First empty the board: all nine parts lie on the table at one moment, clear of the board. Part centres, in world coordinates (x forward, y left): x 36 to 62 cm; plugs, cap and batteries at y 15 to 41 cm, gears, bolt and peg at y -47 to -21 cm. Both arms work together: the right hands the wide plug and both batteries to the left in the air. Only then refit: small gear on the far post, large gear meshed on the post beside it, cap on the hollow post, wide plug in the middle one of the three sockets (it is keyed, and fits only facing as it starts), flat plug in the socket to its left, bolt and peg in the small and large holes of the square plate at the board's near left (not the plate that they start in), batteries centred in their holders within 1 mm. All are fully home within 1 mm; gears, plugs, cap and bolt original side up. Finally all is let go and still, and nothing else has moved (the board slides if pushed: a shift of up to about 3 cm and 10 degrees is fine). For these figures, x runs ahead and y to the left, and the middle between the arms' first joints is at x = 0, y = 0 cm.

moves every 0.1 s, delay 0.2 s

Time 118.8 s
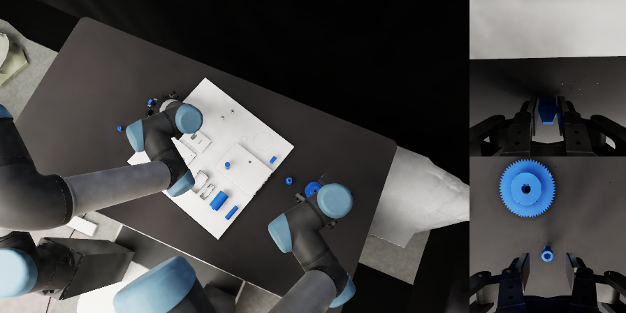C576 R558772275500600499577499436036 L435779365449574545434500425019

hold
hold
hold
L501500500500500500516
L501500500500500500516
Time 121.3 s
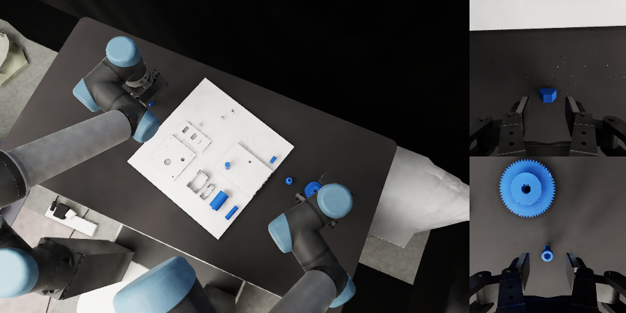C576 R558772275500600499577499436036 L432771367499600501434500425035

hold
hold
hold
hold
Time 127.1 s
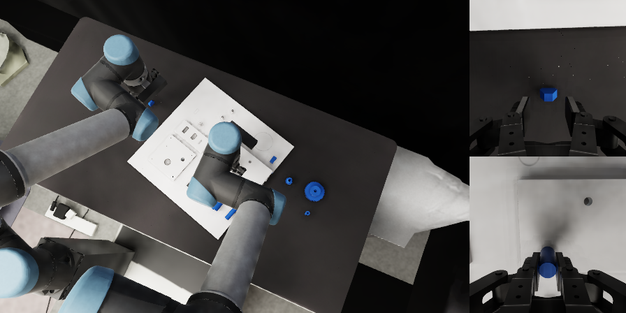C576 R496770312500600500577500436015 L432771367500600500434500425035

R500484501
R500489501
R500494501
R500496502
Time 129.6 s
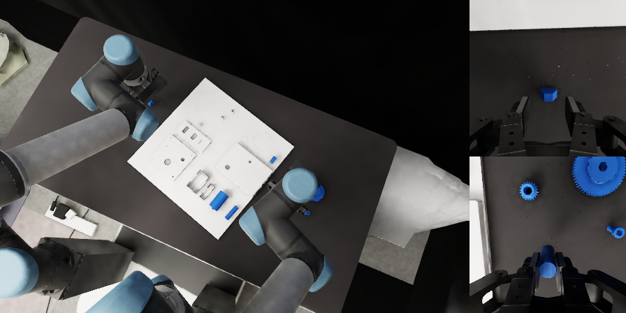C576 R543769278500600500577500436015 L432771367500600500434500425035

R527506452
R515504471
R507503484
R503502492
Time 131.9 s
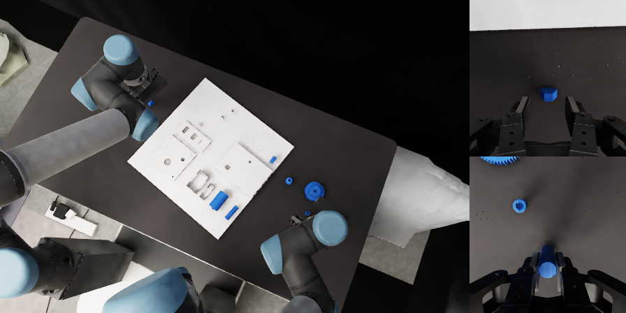C576 R554774261499600499577500436015 L432771367500600500434500425035

R501499500500500500509
R500499500500500500509
R500493500500500500517
R500488499500500500506
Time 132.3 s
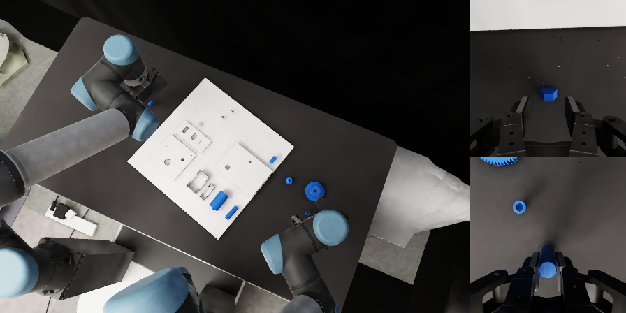C576 R554774261499600499577500436027 L432771367500600501434500425035

R500482499500500500508
R500478499500500500508
R500476500
R500474500
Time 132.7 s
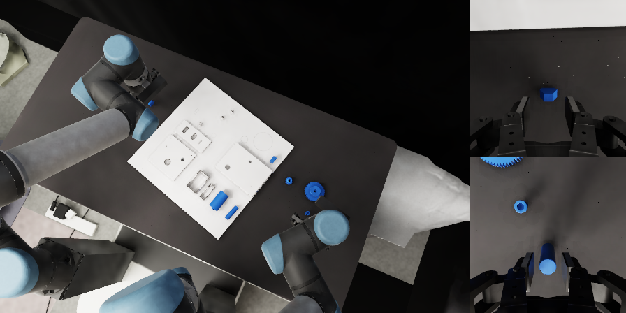C576 R554772261499600499577500436033 L432771367500600501434500425035

R500478500
R500484499
R500490499
R500494499
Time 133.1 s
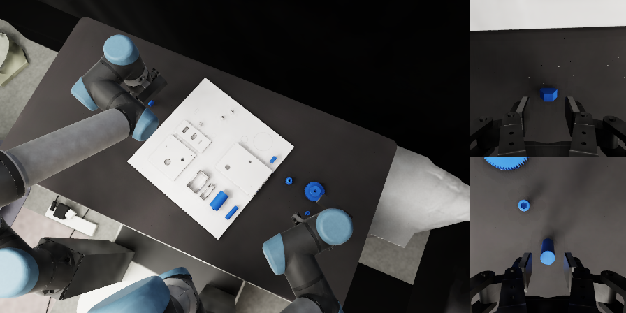C576 R554766261499600499577501436032 L432771367500600501434500425035

R500496500
R500498500
hold
hold
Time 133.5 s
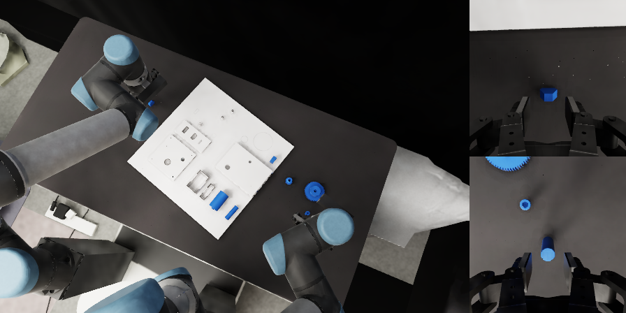C576 R554765261499600499577500436032 L432771367500600501434500425035

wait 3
R500501502501500499500
R501503509502500497500
R501506521503499494500
R500509535505499491500
R498512549507499488500
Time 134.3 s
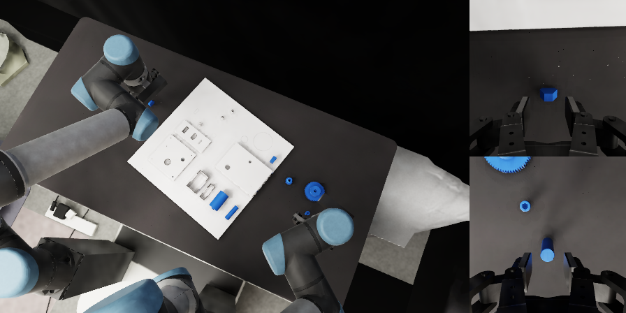C576 R555765262501600500577500436032 L432771367500600501434500425035

R493514562510498485500
R487515572513498483500
R479514580516498482500
R471512584519498482500
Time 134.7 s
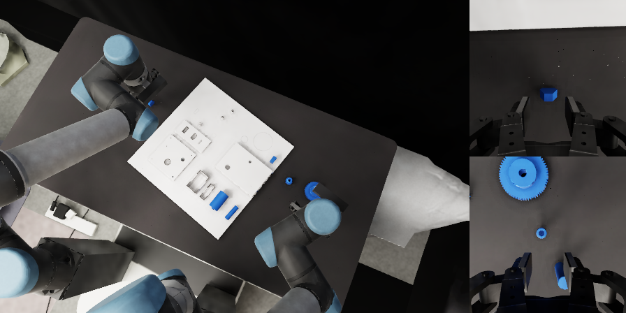C576 R555767274512599507577495437032 L432771367500600501434500425035

R462509584521497483500
R455506581522497485500
R449503575522497487500
R447501566522497490500
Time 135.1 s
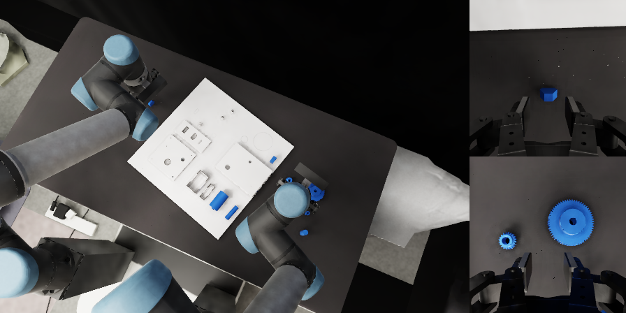C576 R548769294526594522578493437032 L432771367500600501434500425035

R449500556520497492500
R454499544517497494500
R464500531512497496500
R475501519508498498500
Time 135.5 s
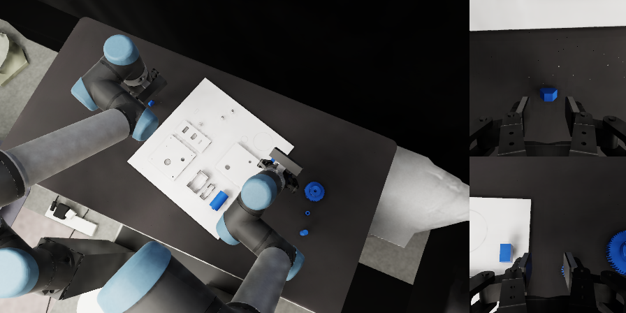C576 R537769310534586539579497438032 L432771367500600501434500425035

R484502510504499499500
R491503504
R494503501
R496503500
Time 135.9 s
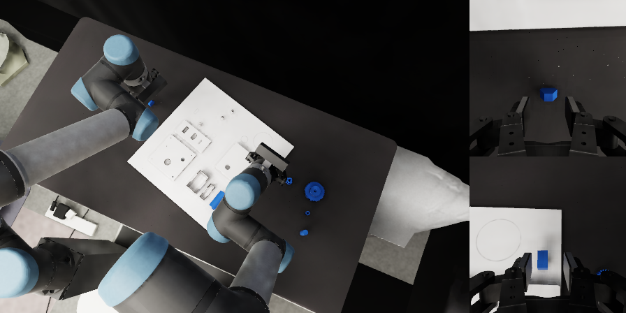C576 R531768315535582545579500439032 L432771367500600501434500425035

R497503500
R498503500
R499503499
R499502499
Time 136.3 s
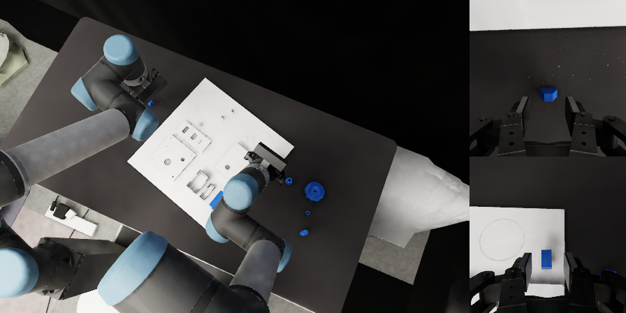C576 R531768315535582546579500439032 L432771367500600501434500425035

hold
hold
hold
hold
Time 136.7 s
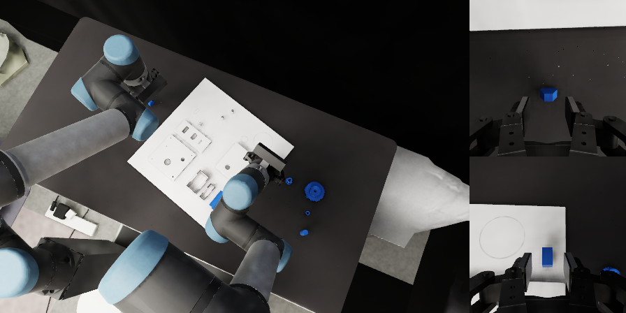C576 R530769315535582545579500439032 L432771367500600501434500425035

R501508501
R500524500
R499533499
R499529499
R499521499
R499512499
R499506500
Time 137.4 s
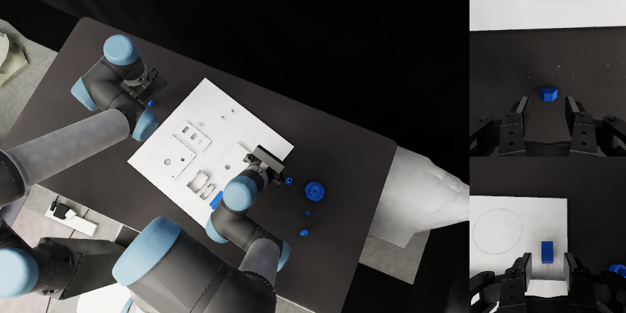C576 R530776315535582545579500439032 L432771367500600501434500425035

R500503500
hold
hold
hold
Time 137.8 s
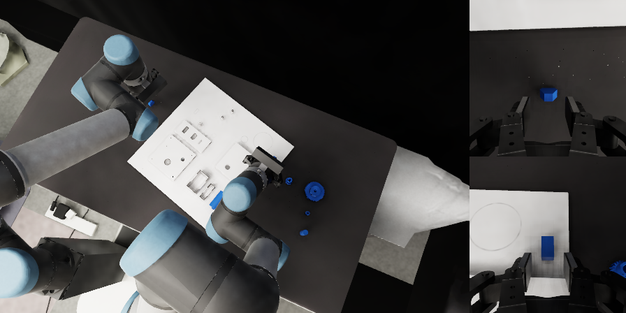C576 R530777314535582545579500439032 L432771367500600501434500425035

hold
hold
R500499500500500500468
R500500500500500500468
R500500500500500500468
